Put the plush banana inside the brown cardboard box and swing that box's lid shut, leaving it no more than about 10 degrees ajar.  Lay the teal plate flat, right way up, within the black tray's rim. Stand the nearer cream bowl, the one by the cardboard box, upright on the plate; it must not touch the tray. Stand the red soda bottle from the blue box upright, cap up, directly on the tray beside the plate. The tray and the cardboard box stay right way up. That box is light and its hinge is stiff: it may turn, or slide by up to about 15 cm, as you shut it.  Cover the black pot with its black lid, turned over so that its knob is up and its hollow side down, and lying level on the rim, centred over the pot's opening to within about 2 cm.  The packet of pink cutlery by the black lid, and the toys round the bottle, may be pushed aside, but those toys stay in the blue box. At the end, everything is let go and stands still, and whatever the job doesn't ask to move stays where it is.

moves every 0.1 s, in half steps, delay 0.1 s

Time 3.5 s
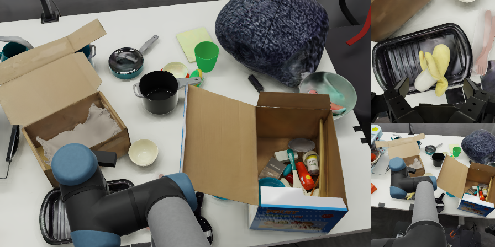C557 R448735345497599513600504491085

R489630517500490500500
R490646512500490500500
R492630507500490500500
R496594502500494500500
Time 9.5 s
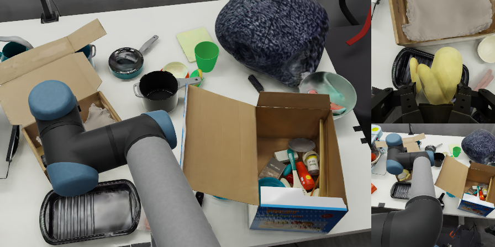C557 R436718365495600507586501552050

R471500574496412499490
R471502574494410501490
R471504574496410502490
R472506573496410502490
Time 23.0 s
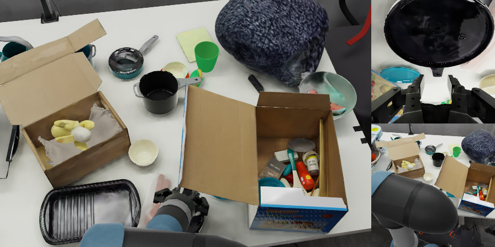C557 R500749360517574565403500526038

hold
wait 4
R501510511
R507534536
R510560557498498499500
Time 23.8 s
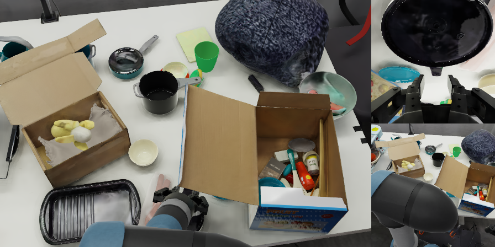C557 R499750362517574565403500525038

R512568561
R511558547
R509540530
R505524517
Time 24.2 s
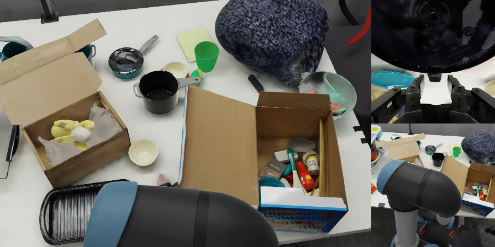C557 R500757368516574565403500524038

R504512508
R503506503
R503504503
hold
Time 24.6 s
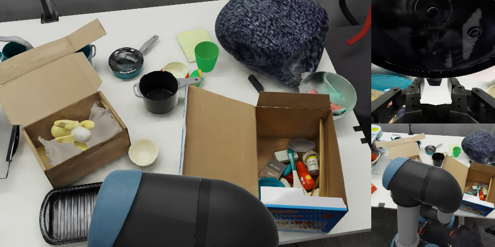C557 R501758369516574565403500524038

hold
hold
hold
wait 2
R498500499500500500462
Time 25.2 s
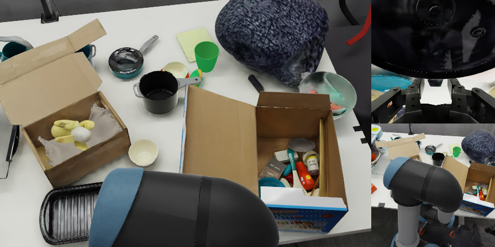C557 R501759369517574565403500524038

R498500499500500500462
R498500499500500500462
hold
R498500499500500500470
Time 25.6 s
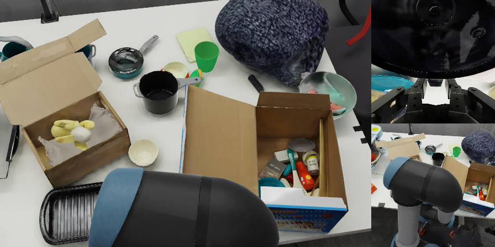C557 R501759369517574565403500524017

R498500499500500500483
R501500498500500500483
R501500498500500500483
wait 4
R493486497500488500490
R485472493500476500490
R475470490500462500490
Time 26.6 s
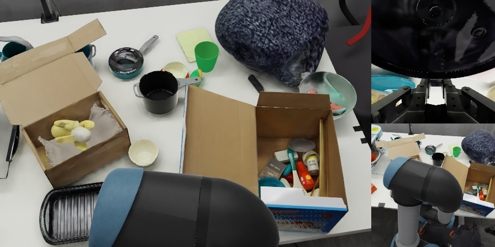C557 R501758369515574565402500522017

R469472488500450500490
R465480482500442500490
R462486480500438500490
R462490474502436501490
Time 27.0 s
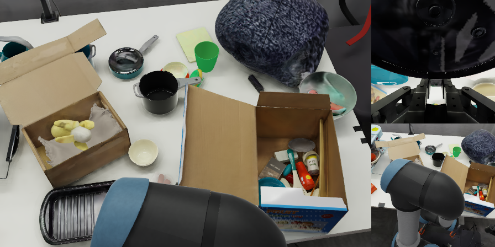C557 R497755367501575567400500501017

R460492470502436501490
R461494466502436501490
R462496464502436501490
R471498472500450500490
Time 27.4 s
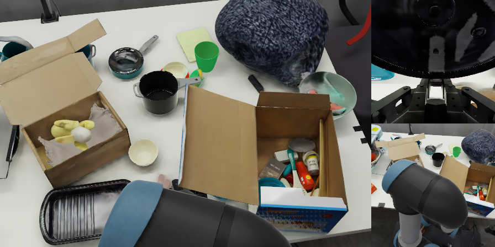C557 R492754364483574565403500475017

R473498470500452500490
R475498467500452500490
R477498471500460500490
R478498467500456500490
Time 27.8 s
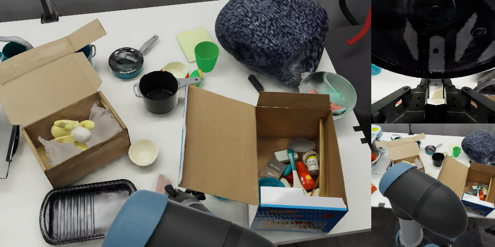C557 R489754360470575560411500455017

R478498464502454501490
R480500468500460500490
R480500464502458501490
R480500461500456500490
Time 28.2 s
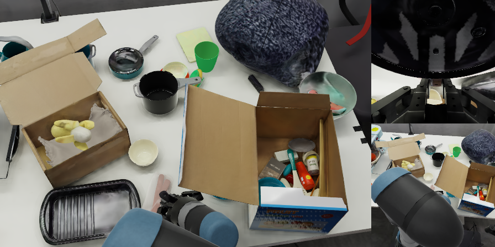C557 R487754356460575554420500440017

R482500462499458502490
R484498459499456502490
R486498457499456502490
R487498459500458500490
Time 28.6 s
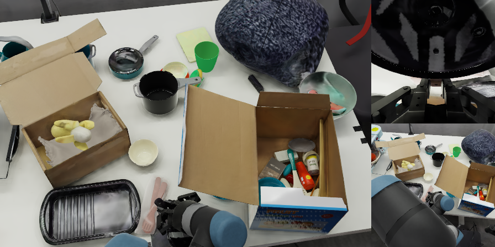C557 R484754351451575545432500427017

R488498457502458501490
R490498456502456501490
R490498458502458501490
R493500458500458500490
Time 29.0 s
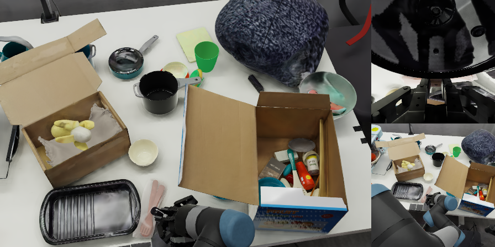C557 R483755346443574536446500416017

R494502457500458500490
R496502458500460500490
R498502465500466500490
R499504466500470500490
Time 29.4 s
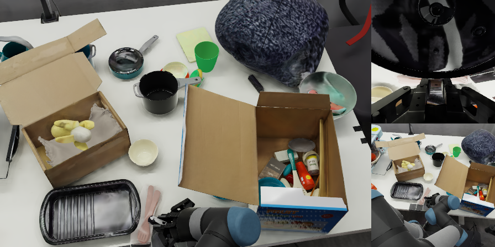C557 R482755340438574526461500408017

R500502469500472500490
R501502470500472500490
R501502473501474498490
R502502476501476498490
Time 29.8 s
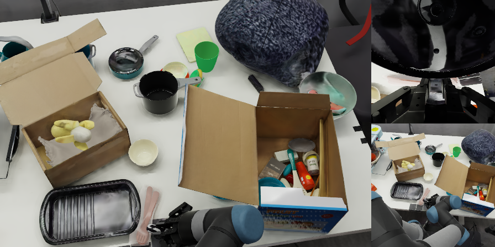C557 R482755336435574518472500404017

R502500481501480498490
R502504488500486500490
R502506494500492500490
R503510497
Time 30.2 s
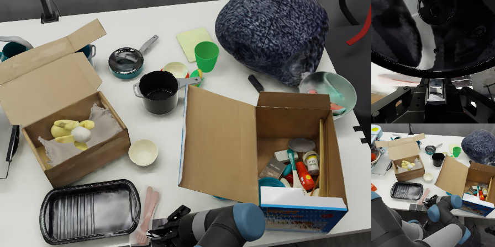C557 R481756334434574514480500402017

R503512500
R502512501
R502514501
R500512500
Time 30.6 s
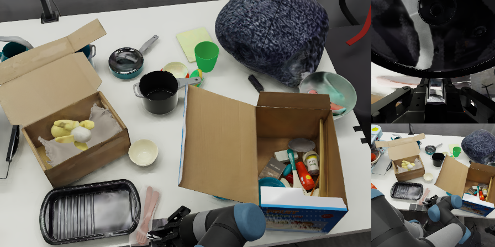C557 R482757334434574513480500402017

R500510500498500499515
R500508500498500499515
R500504497498500499515
R500504497500500500515
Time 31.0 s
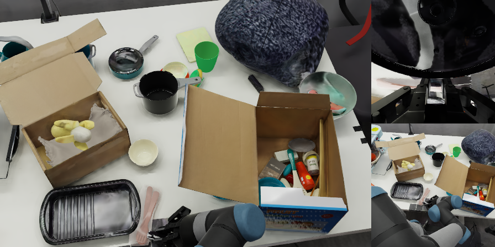C557 R482758334434574513480500402017

R500502497500500500515
hold
hold
hold
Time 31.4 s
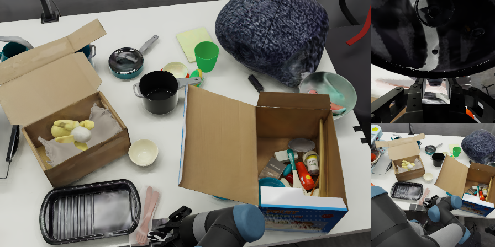C557 R482759334435575513480500402032

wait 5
R500498500503500484500
R502496501507500469500
R502496501506502454500
R502494501507502444500
R502496501503504438500
R503496503500504436500
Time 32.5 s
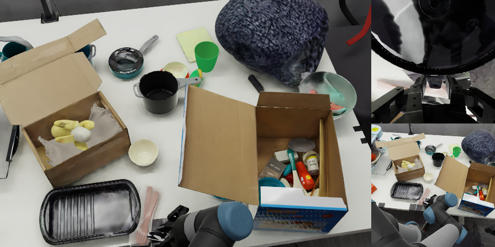C557 R482758334450585515481506402032

R503498503496506435500
R505498504494506434500
R503496505492508434500
R503496505492508434500
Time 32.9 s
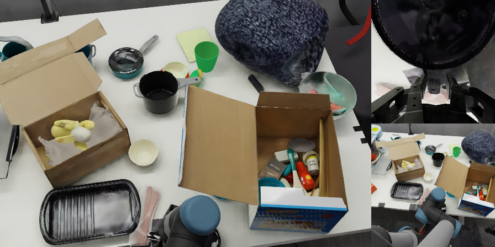C557 R483759333476596513481509402032

R502496507489506434500
R502494507486506435500
R501494506482504437500
R501494506478504438500
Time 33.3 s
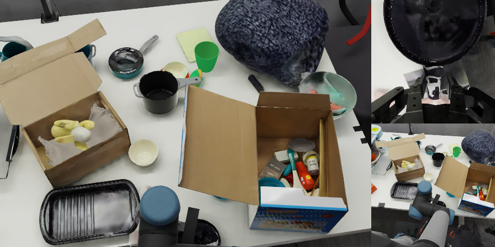C557 R483759333503600507480508402032

R500496503477504440500
R500496503475502439500
R500496503478502438500
R500496503479502437500
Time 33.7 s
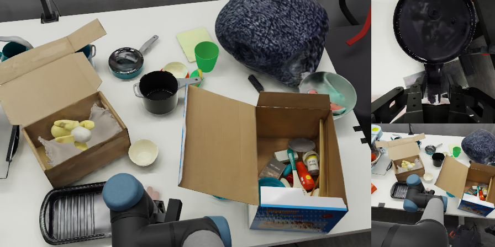C557 R484759333528596497480502402032

R499496504482500437500
R499496504483500435500
R499498504486500435500
R499500504487500436500
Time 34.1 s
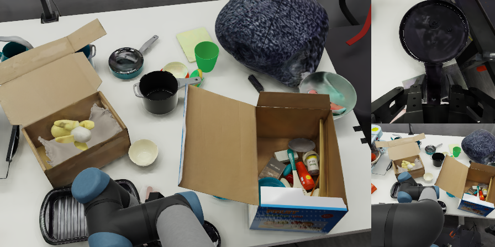C557 R484758333552585489480499402032

R499500504492498450500
R496500505495498465500
R496500505496498479500
R496500505499500489500
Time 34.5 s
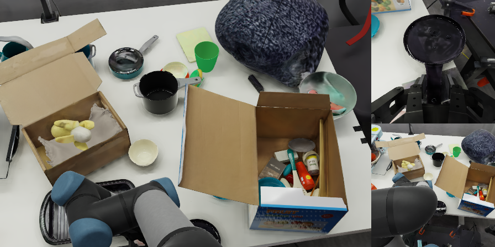C557 R485758333568572486480500402032

R497500503
R497500503
R497500503
hold
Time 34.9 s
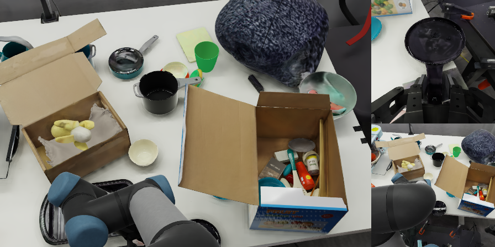C557 R484758333570570486480500402032

hold
hold
hold
hold
R498500499499500502468
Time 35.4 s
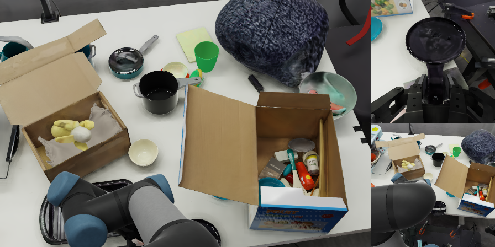C557 R484758334570570486480500402032

R500500500499500502468
R500500500499500502468
hold
R500500500500500500475
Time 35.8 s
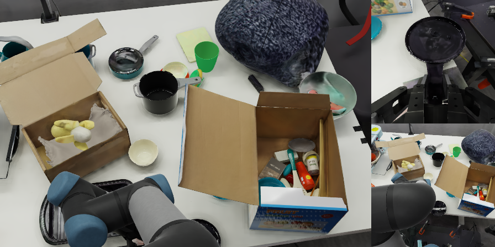C557 R484758334569571485480499402017

R500500500502500501483
R500500500502500501483
R500500500502500501483
hold
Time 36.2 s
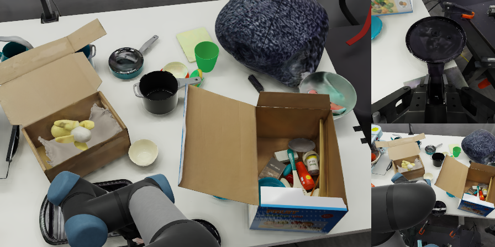C557 R484758334569571486480500402017

hold
hold
hold
R493462497
R485426496
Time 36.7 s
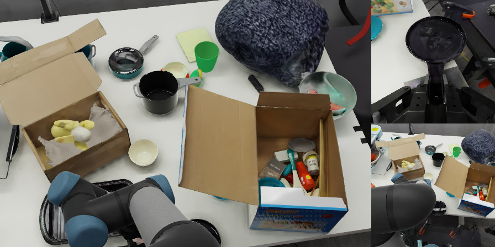C557 R484758334569571486480500402017

R484388495498496499490
R484364497
R488350498501492498490
R491342498501490498490
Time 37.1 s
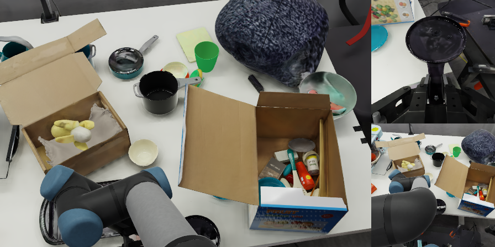C557 R482745333569571486481499402017

R496338499501488498490
R497336497500488500490
R498374499532522495490
R498412499563558492490
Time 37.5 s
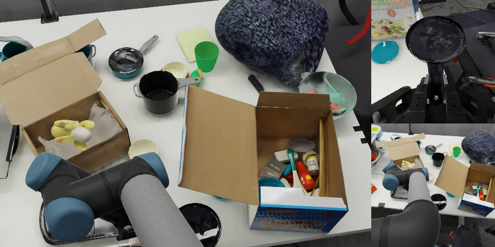C557 R482727333570571489485500401017

R500448500593590487490
R499472502613612484490
R499484502623622484490
R497490503628628482490
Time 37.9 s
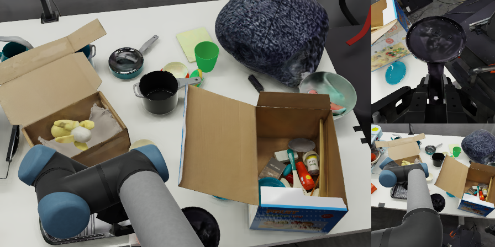C557 R482721332570571490452537421017

R497494503633632482490
R497494503636636481490
R497494503639638481490
R497494503642642481490
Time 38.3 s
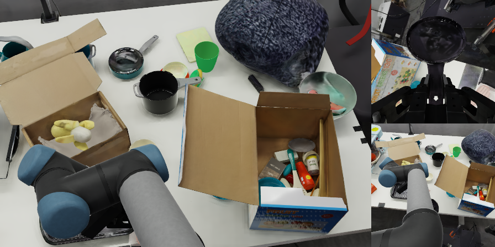C557 R482721332570571490429567478017

R497496503644646480490
R497496503647648480490
R497496503652652481490
R497496503656656479490
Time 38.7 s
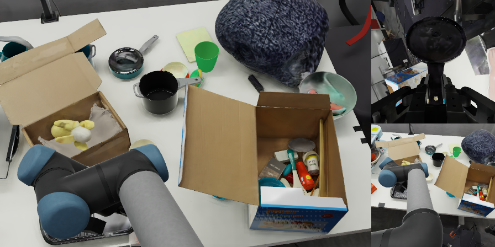C557 R482721332570571491440565546017

R497496503658658479490
R497496503661662479490
R497496503633634482490
R497496503604604486490
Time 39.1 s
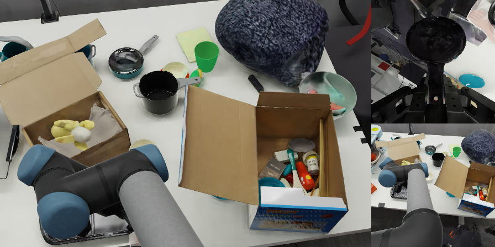C557 R482721332570571491480533592017

R497496503576576489490
R497496503549548493490
R497496503527526496490
R497496503514512499490
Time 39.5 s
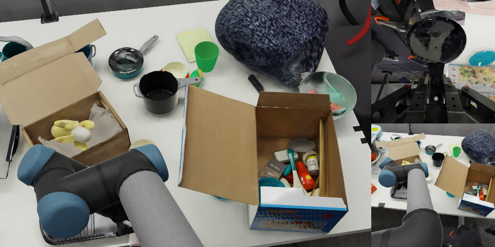C557 R482721332570571490510503599017

R497496503507506498490
R497496503
R497496503
hold
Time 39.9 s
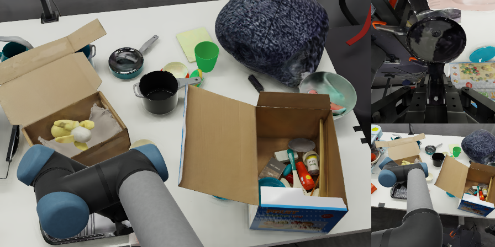C557 R482721332570571491513500599017

hold
hold
hold
hold
